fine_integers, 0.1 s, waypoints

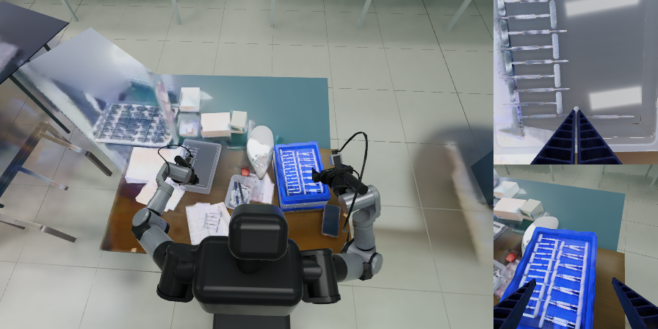R 442 -318 318, 79 22 -57, 26 -96 0, 103. L 491 323 16, 29 -5 -95, -17 -99 0, 5. Camera -108 -11 1381, 46 2 -89, 2 -100 -1
44188,-31839,31839,-26540,-3542,-13861,10340,49079,32334,1579,30714,-2581,4697,517

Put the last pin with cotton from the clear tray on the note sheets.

44188,-31839,31839,-26540,-3542,-13861,10340,49119,32202,4070,30688,-2572,4831,0
